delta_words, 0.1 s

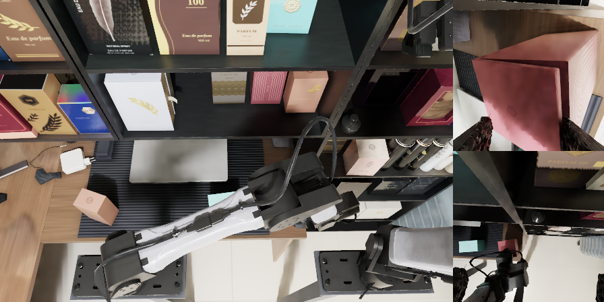R 315 364 369, -1 88 47, 100 0 2, 94. L 209 944 323, -6 86 51, 6 51 -86, 53. Camera 1132, 0 89 47, 100 0 0

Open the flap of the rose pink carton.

R right 0 tipaway 0 L right 1 up 11 away 7 tipaway 1 close 1
